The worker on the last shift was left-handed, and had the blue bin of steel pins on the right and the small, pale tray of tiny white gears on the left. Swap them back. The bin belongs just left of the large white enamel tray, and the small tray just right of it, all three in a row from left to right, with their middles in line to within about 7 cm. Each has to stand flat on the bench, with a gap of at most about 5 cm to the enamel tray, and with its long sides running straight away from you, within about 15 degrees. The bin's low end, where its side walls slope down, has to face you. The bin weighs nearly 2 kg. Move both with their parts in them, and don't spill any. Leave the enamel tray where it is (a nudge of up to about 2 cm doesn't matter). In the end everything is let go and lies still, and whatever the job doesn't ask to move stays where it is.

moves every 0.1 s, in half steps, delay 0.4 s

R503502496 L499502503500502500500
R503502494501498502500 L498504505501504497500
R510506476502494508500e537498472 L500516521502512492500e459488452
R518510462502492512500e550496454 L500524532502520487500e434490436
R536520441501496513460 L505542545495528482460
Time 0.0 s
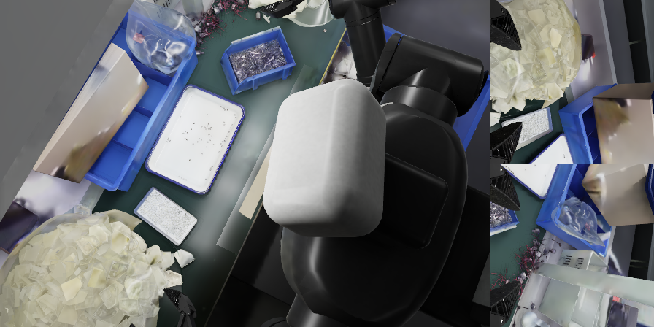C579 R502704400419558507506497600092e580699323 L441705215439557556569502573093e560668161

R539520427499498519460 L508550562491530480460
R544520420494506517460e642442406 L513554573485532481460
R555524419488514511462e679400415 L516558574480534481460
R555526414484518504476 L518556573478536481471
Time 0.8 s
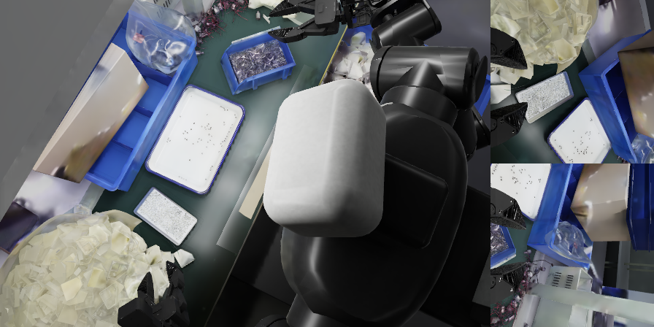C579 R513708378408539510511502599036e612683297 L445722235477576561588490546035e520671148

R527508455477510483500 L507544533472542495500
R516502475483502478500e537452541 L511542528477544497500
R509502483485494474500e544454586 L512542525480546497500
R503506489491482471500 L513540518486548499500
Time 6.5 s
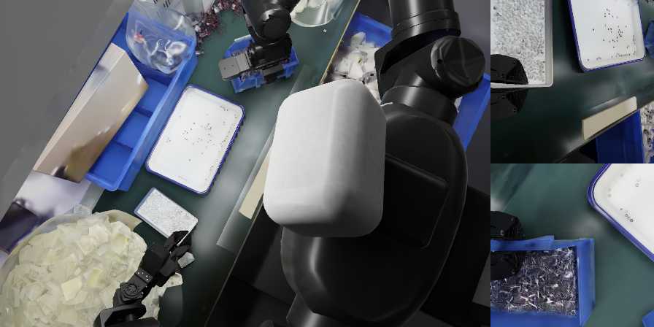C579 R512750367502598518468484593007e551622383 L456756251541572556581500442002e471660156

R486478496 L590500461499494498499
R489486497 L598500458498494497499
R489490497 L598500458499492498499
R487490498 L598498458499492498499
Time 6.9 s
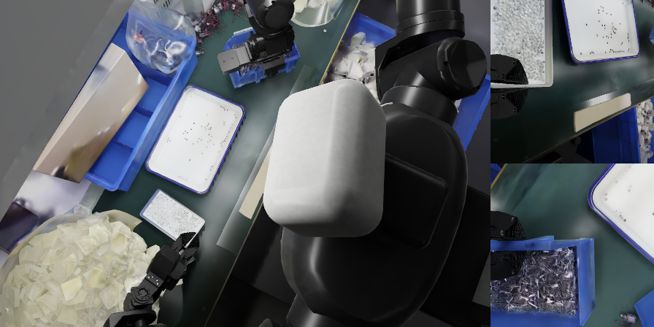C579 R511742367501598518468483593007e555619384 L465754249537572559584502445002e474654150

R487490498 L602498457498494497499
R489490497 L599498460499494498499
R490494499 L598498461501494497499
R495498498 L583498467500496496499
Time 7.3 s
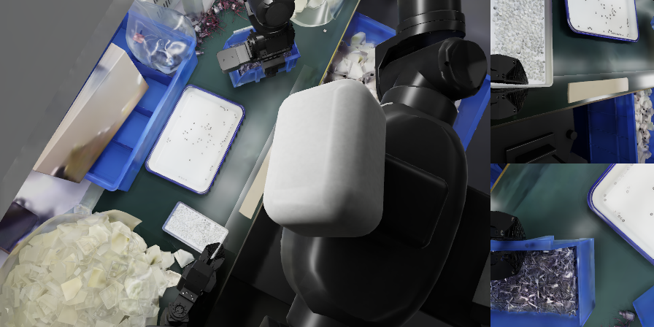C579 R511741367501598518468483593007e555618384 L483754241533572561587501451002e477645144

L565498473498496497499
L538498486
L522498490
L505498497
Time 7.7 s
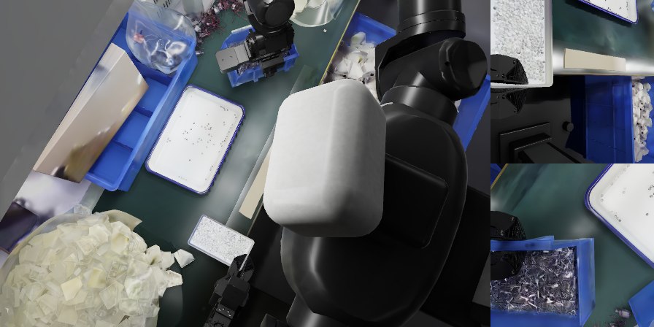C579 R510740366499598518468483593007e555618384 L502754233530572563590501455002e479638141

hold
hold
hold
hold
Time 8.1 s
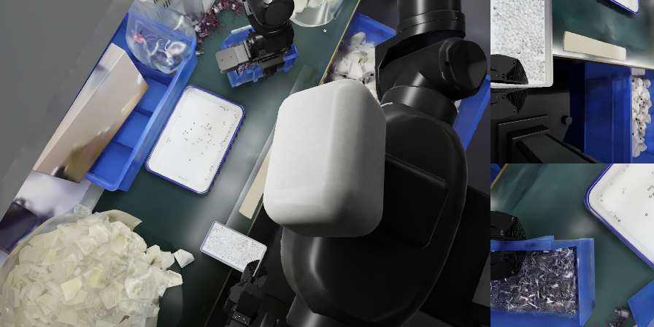C579 R510740366499598518468483593007e555618384 L506754232530572562590500456002e480637141

R501500497500498500493
R500500496
R496500481500488500493
R493500472500480500493
R488500450499466498493
R484500435499456498493
R476500421497448499493
R474500418499444498493
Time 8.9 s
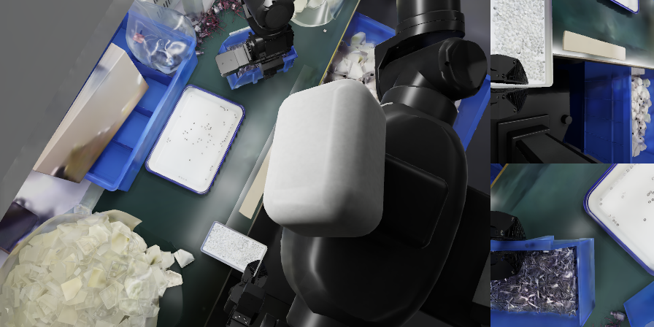C579 R508740364497598518461482590007e552617383 L506754232531572562590500456002e480637141

R473500419500442500493
R471500420500440500493
R468500422499442498493
R466502423499442498493
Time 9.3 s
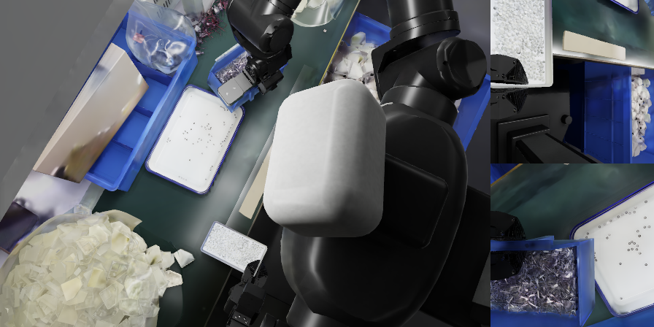C579 R504740350492598516432483571007e541616380 L506754232531572562590500456002e480637141

R460500424500442500493
R457500428500442500493
R452500426500442500493
R446498432501442502493
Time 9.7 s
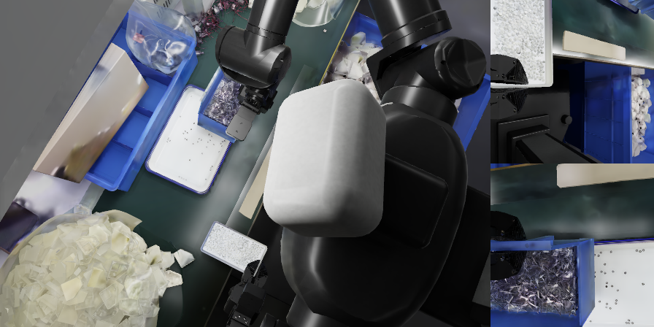C579 R496740334486598511409483537007e526614372 L506754232531572562590500456002e480637141

R441498437501442502493
R431500442503444501493
R419498447504446503493
R414498445503446505493e473502465
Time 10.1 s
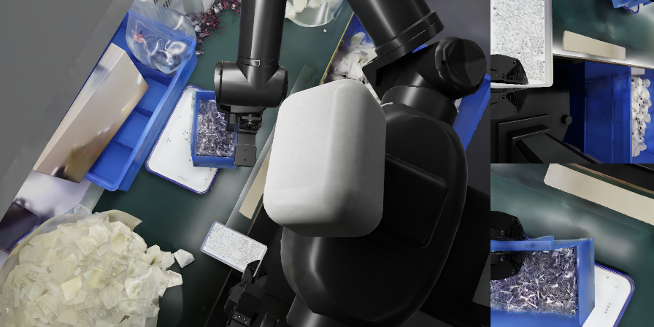C579 R487740317483599503402483495007e513611361 L506753232531572562590500456002e480637141

R413498443502446503493e479516475
R414500436501446502493
R411498428501446502493
R406496431500448504493e475544473
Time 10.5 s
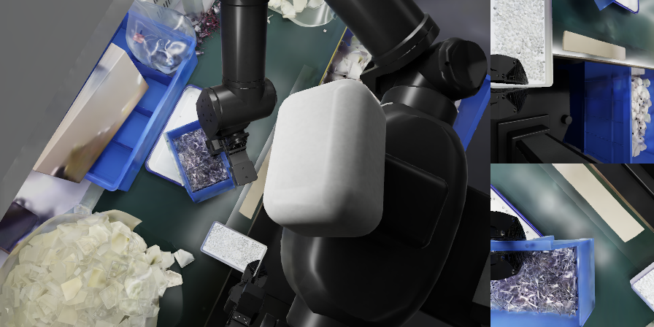C579 R474740302483599496413483454007e504607350 L506753232530572562590500456002e480637141

R413498443501456506493e481558487
R425498444497464504493
R449500458499474503493
R458500471499486503493e493544492
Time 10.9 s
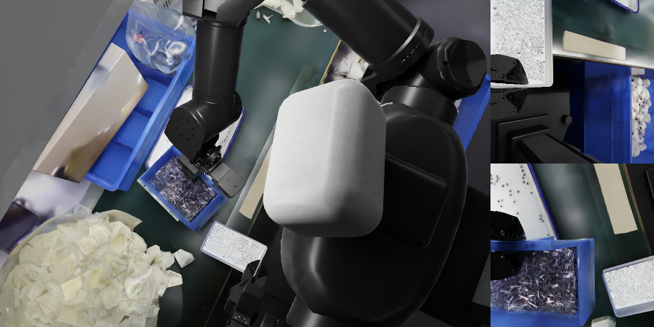C579 R459740287487599490440484422007e499611342 L506753232531572562590500456002e480637141

R471512493e502554512
R482524496498502501493
R493536499
R494546501e507562508
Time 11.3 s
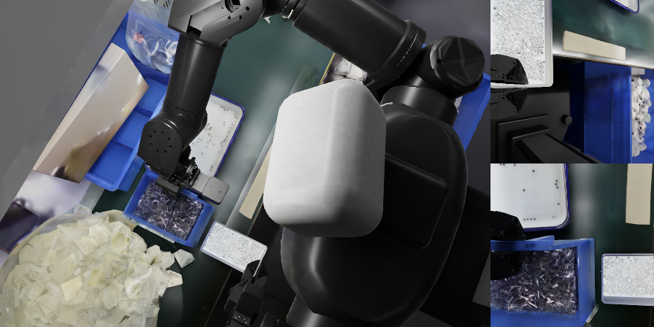C579 R449741278489599487459484410007e496619338 L506753232531572562590500456002e480637141

R493544504e512570516
R495538503
R494520497
R492510498
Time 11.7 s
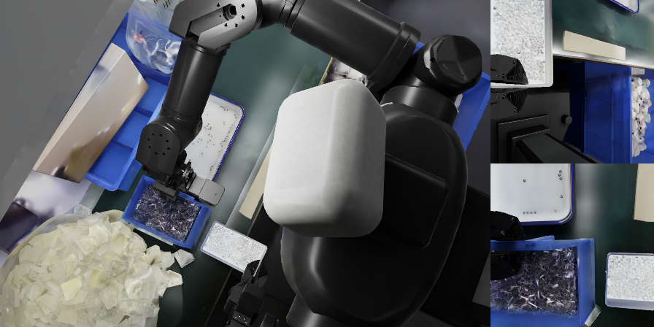C579 R448749277489599487460484410007e496629339 L506753232531572562590500456002e480637141

R491504500498502501518e513536515
R492504502499502503518e518544520
R493504504500504500514
R507510508503502496505
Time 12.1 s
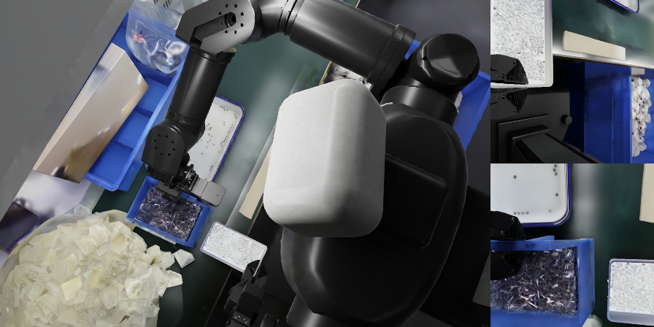C579 R448753277489599487459483410008e498637340 L506753232531572562590500456002e480637141

R509512511
R509512511
R506508510
R502504508
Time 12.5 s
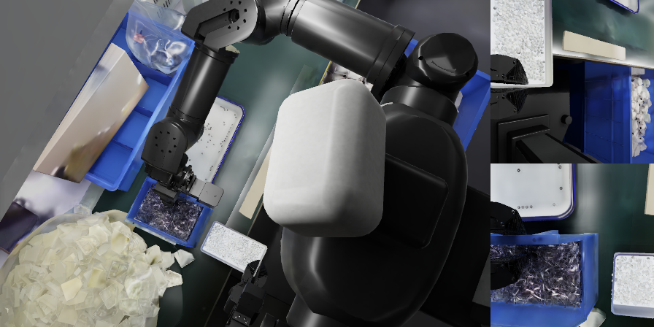C579 R446752276487598485459481411024e499641342 L506753232531572562590500456002e480637141

R500504504
R502502503
hold
hold
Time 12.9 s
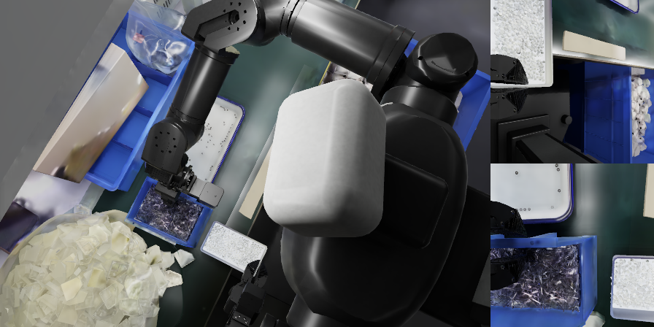C579 R447753277488598487459483411024e499641342 L506753232531572562590500456002e480637141

hold
hold
R502492499 L500496500
R503482501 L500492500
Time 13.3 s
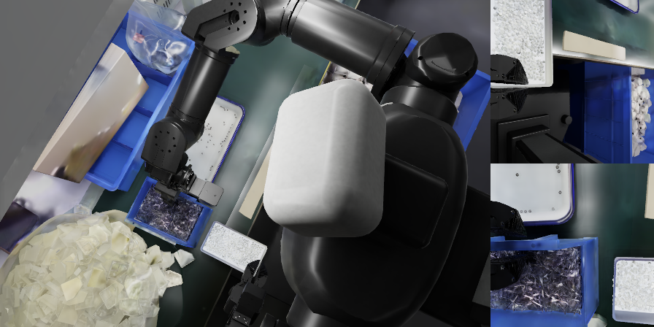C579 R447753278488598487458483411024e499640343 L506753232531572562590500456002e480636141

R506450503 L500470500
R507424505e519480542 L498450501
R504422507e523484545 L498428501
R506434503 L497418499
R520460523498508501500 L490426503
R527480544498518501500 L486438508
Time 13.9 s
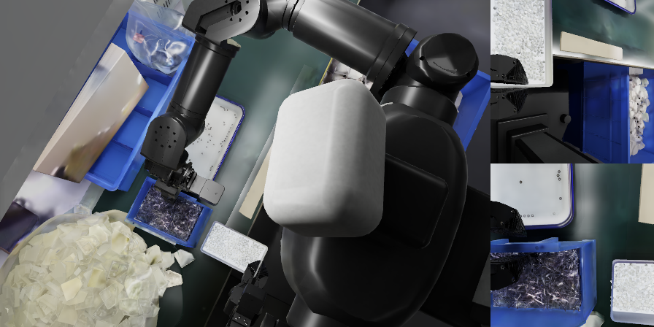C579 R448745280489599488458485411024e501638346 L506748232531572562590500456002e479630141

R550492577498534501500 L470462517
R562492598500546500500 L456480525
R572492608499552498500 L444494548
R573490606497556499500 L441500570
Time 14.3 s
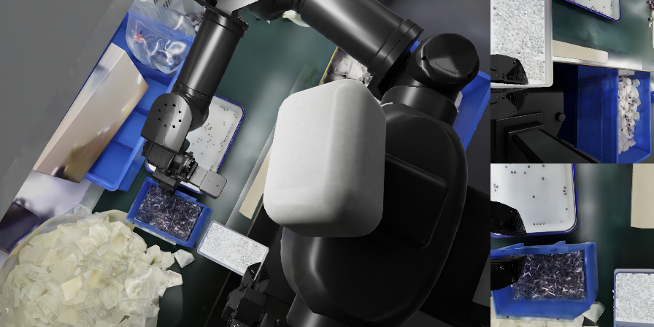C579 R451736285487598488452483414024e508635356 L505733232531572562590500456002e478618142

R577492608499558498500 L449496605
R576492606499556498500 L456494626
R573492606497556499500 L469486648507498501499
R571492607497558499500 L472486658507498501499
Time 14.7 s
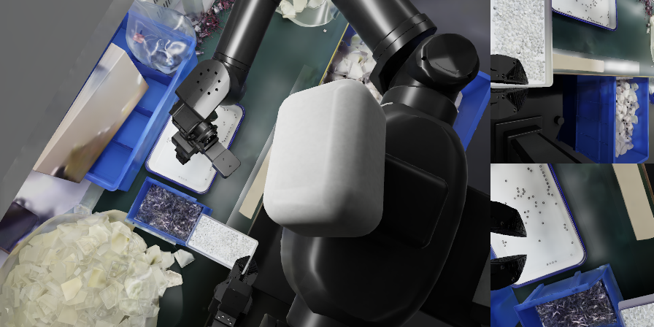C579 R464734311482598495419482444024e527634373 L495732242531573561590498456002e477626143

R570492608500560500500 L477484662507500501499
R565490608498560501500 L474486662507500501499e492670624
R567490607498558501540 L484488656507500501499e490636637
R565488612501560502540 L494488653506498499499
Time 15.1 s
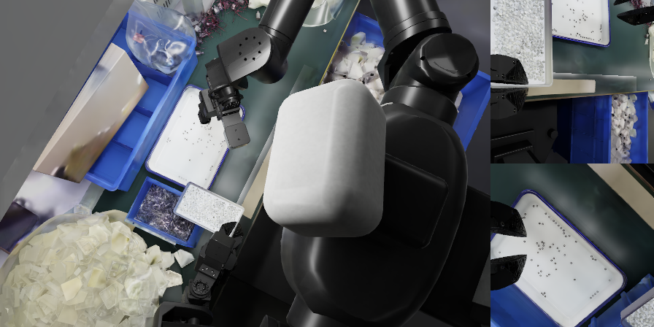C579 R478733332482598502404483478024e546634381 L490733265531573561590498456002e475650150

R564488609500558500540 L514498639
R563490612498558501540 L527508629505502497499
R561490617501560502529 L544520620505502497499
R563490625503564501517 L552530613
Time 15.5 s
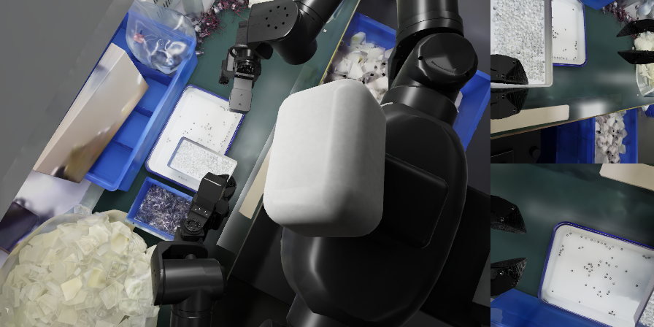C579 R492731356485598510404483522052e566634384 L485731295530572563590500457002e474678173

R555488614501560502506 L562534610503502498499
R551488607503556501500 L560536611
R533492575503542501500 L558538607501500497499
R515494547504528503500 L558534607e543514602
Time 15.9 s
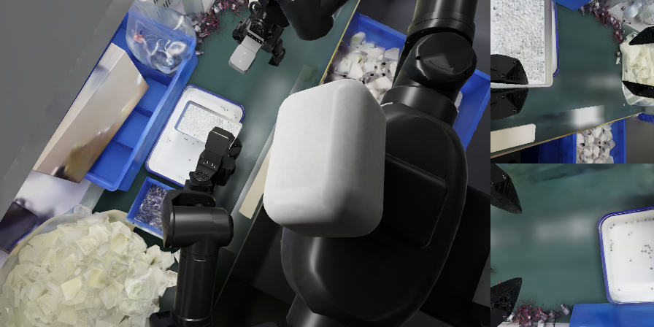C579 R506730378490599514422484561091e580631383 L492735319530570565590500457002e474688197

R504494523501514502500 L551528595
R500496512 L546524586
R498498508 L530526561
R499498507 L520526539
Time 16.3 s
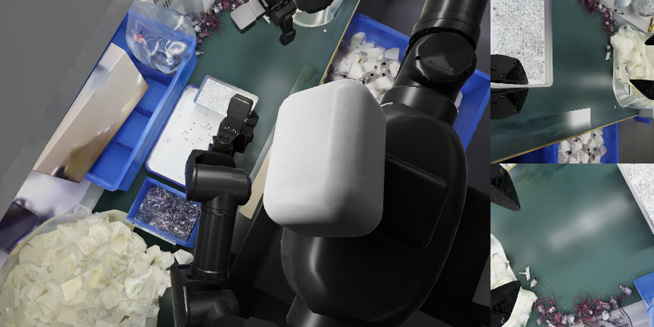C579 R514729393495598517444483581092e585629382 L503743341531569566591500458002e481692216

R499498507 L509538516
R498498505 L506546506e496496505
R497500504 L503548501e494496501
L499544498
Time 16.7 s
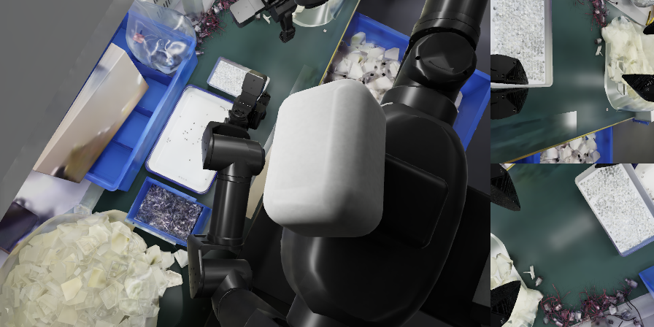C579 R514728394495599516446484582092e585629382 L509748354531569566590500457002e486692229

L497530499
L503516501
L505506502502500499523
L505504502502500499523e488494502
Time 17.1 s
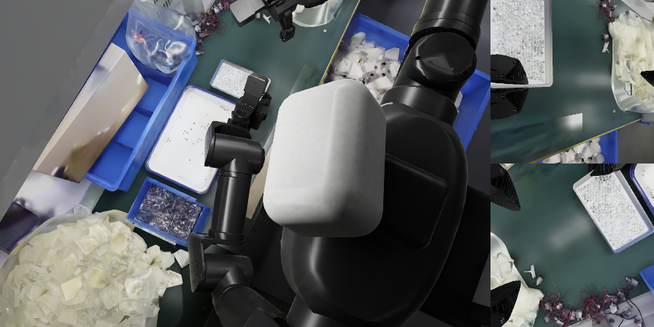C579 R514728394495598517446483583092e585629382 L510756355531569566590500457002e487692231

L503504501500500500519e486492503
L495506498499502503508
hold
L499504498
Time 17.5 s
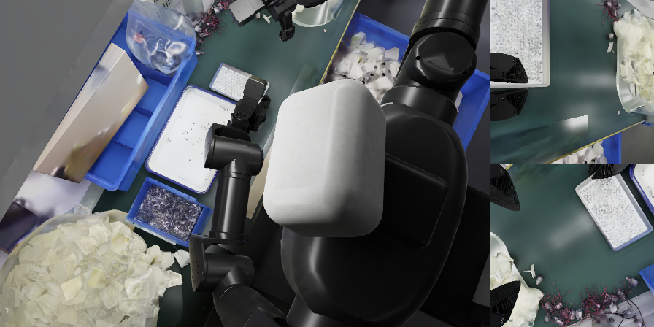C579 R513728394495598517446483583092e585629382 L510758355532568567591499458020e487692231

hold
hold
L500492500
L500484500
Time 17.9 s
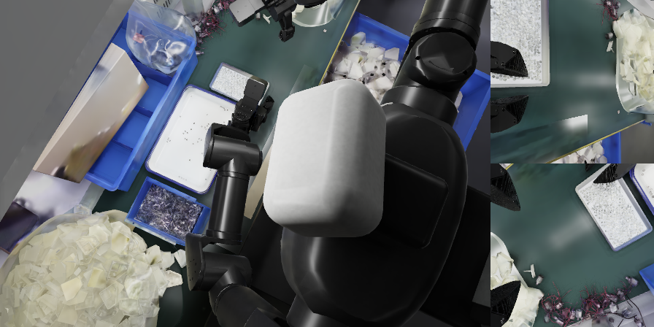C579 R513728394495598517446483583092e585629382 L510759355532568566590500457024e485691231

L494450490500500500540
L486422478500500500540
L473406465503500501540
L470406450503500501540
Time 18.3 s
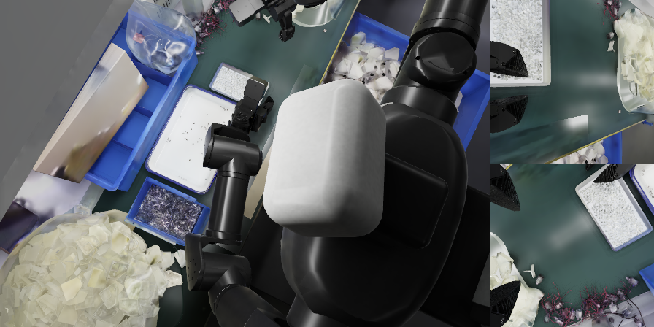C579 R513728394495598517446483583092e585629382 L510757354532569565590499457029e483691229

L475436459503500501529
L484460479504500500518e473490476
L494486490502500499507e482492489
L495494498
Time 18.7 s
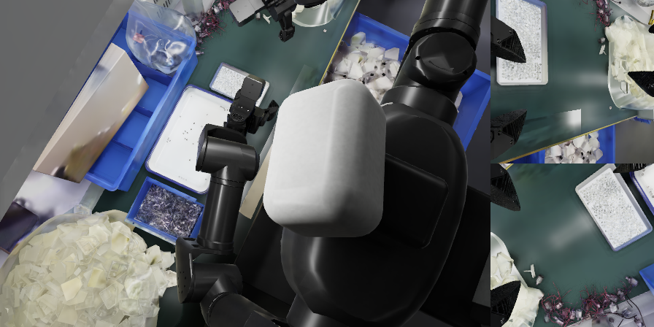C579 R513728394495598517446483583092e585629382 L506742346532569565590499457074e479690225

L503498501
L503498501
L503498501
L503498501
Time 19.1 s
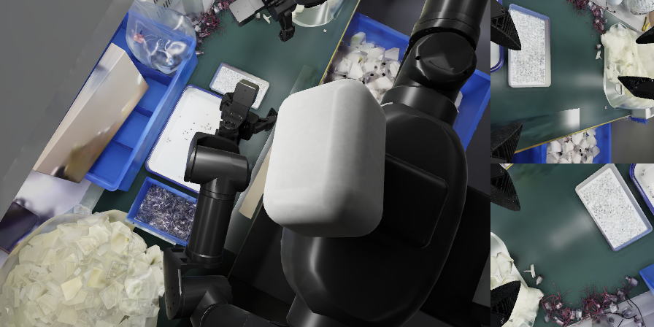C579 R513728394495598517446483583092e585629382 L504738343531568566590500457093e475689220

hold
hold
hold
hold
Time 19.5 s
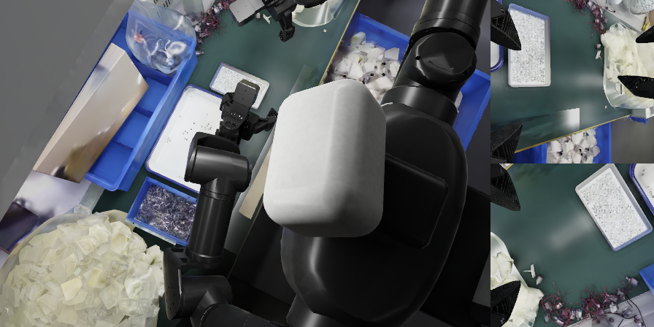C579 R513728394495598517446483583092e585629382 L504738343532568566590500457093e475689220

hold
hold
hold
hold
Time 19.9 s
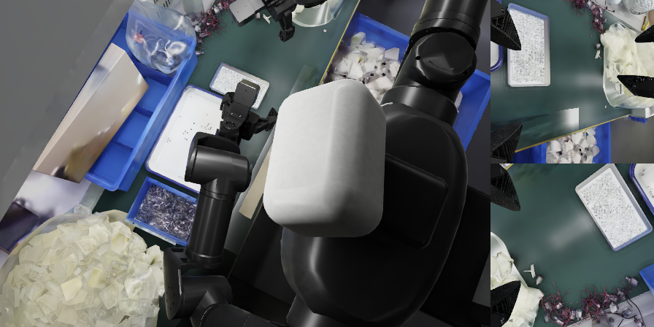C579 R513728394495598517446483583092e585629382 L504738343532568566590500457093e475689220

hold
hold
hold
hold
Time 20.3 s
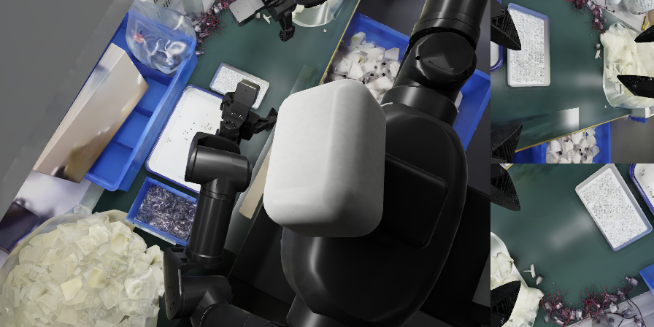C579 R513728394495598517446483583092e585629382 L504738343532568566590500457093e475689220

done
